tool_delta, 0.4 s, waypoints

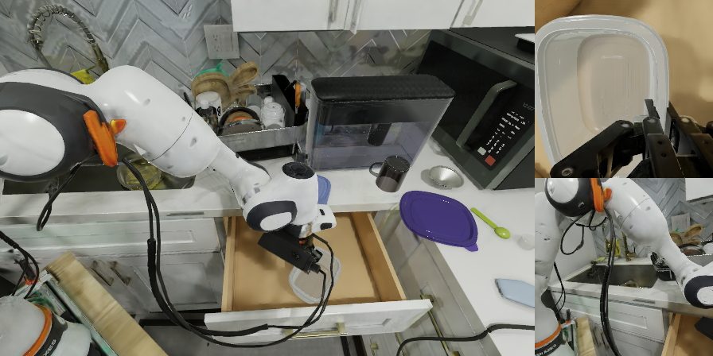R 97 703 358, 10 99 -13, -79 16 60, 11. Camera 566, 0 70 71, 100 0 0

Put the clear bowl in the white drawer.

R491500512499496500489
